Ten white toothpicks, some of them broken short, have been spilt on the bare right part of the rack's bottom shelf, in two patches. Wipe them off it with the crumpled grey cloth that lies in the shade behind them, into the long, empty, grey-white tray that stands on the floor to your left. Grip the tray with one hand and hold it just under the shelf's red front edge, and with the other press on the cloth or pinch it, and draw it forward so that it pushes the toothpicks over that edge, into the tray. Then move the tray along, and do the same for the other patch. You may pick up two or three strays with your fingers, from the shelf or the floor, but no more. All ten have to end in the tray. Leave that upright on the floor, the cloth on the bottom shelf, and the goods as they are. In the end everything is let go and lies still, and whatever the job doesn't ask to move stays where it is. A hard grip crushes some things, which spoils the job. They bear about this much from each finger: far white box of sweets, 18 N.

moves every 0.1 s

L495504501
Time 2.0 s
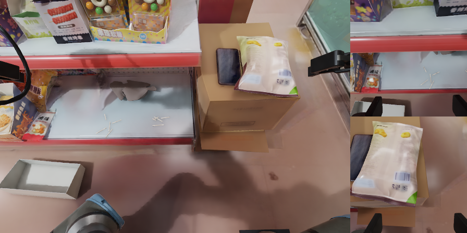C559 R584587330499587549600501499087 L402587329499587549600501501088

L480515504498500501500
L457532506497501502500
L435551505495501502500
L418567499494501502500
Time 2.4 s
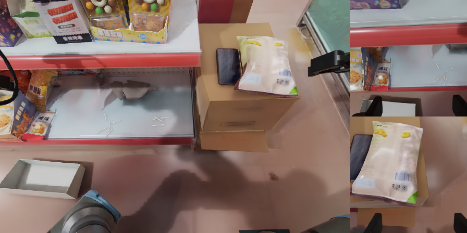C559 R584587330499587549600501499087 L386600330497589546600503500088

L409579489493502501500
L406589475493502501500
L409596461493503500500
L418600448494503500500
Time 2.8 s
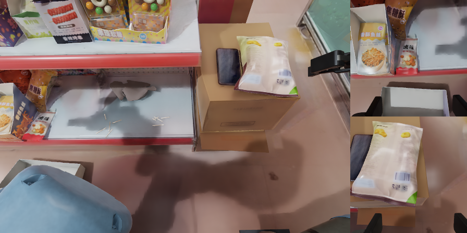C559 R584587330499587549600501499087 L353632321498593538600504497088

L431598439495503499500
L448593434497503498500
L464584436498503497500
L477573441499503498500
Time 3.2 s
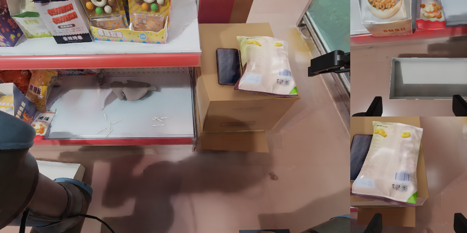C559 R584587330499587549600501499087 L335665298501594534600501493088

L487559450500502498500
L495544462
L498527477
L500512490
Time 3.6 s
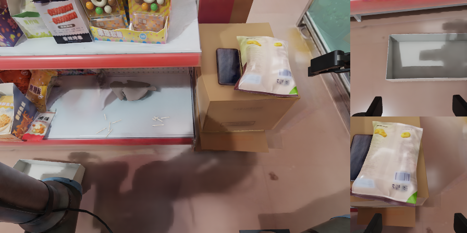C559 R584587330499587549600501499087 L333679286503594534600500492088

L499503498
hold
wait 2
L495504502499501500500
L483516510496501499500
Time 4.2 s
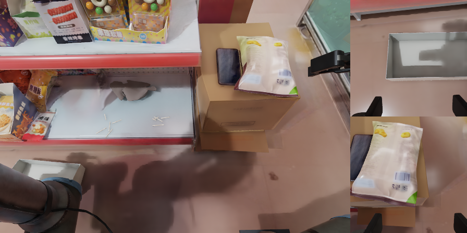C559 R584587330499587549600501499087 L332681286503594533600500491088

L469534521493500499500
L461552533491499500500
L463563539491499501500
L472562539493500502500
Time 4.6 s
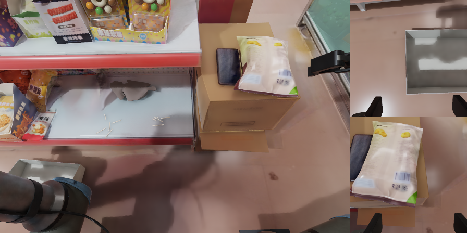C559 R584587330499587549600501499087 L319699297503597524600499492088

L483546528495500501500
L493523514
L498506504
hold
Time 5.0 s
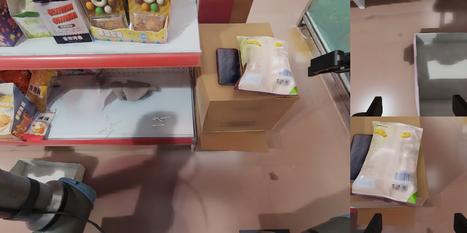C559 R584587330499587549600501499087 L316707302502598520600500492088

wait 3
R495501503
R482505510500497500500
R463511520500494500500
R441518527500490500500
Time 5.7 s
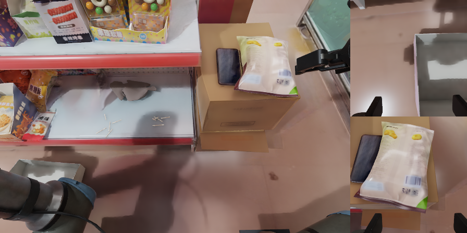C559 R576589335497587549600501504087 L316707303502598520600500492088

R421523529500487499500
R404528526501485499500
R390532518501484499500
R381535506501483500500
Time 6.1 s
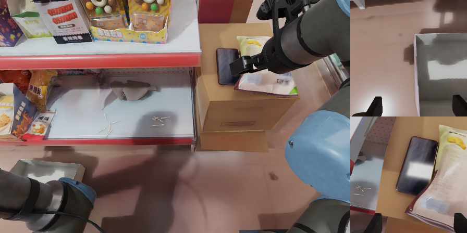C559 R541599343489587549597500523087 L316707303502598520600500492088

R378535492501483500500
R381535479502483500500
R389534469502484501500
R402532462502485501500
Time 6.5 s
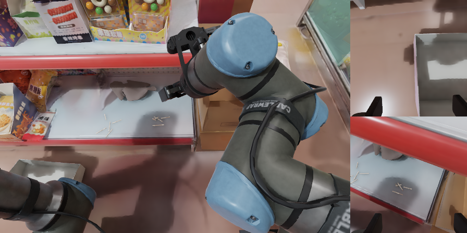C559 R499612336478585547590500543087 L316707303502598520600500492088

R420527461501488501500
R440520466501491500500
R464512478501495500500
R484506490
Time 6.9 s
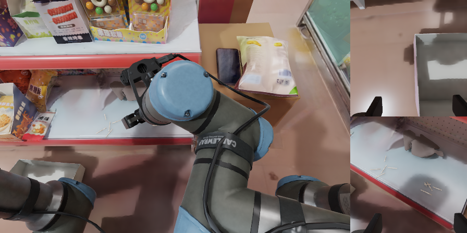C559 R479618325473585545585500552087 L316707303502598520600500492088

R497502498
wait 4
R498501501
R492506504500499501500
R483514508500498501500
